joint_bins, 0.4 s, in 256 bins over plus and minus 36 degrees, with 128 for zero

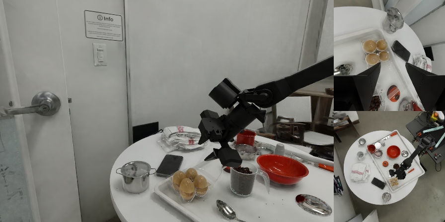R joints 23 130 98 -20 5 -50, 534 211 150, 59 15 -79, 78 -36 51, 57. Camera 175 659 419, 75 -61 -25, -63 -78 2

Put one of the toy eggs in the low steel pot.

120 168 197 56 79 152 167
